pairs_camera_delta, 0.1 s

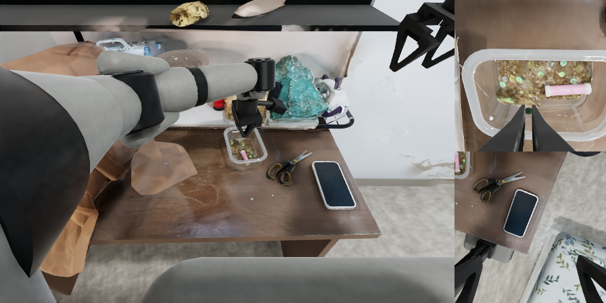R 353 -168 426, -15 58 80, 93 -19 31, 89. L 53 -54 678, 0 67 74, 19 73 -66, 6. Base. Camera 527, 1 -69 -72

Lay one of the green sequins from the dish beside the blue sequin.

R: position x=+0 y=+0 z=+0 rotation rx=+0.0 ry=-0.1 rz=+0.0 | L: position x=-2 y=+2 z=-3 rotation rx=-0.3 ry=+0.5 rz=+0.1 grip=-3 | base forward=+0 left=+0 turn_left=+0.0
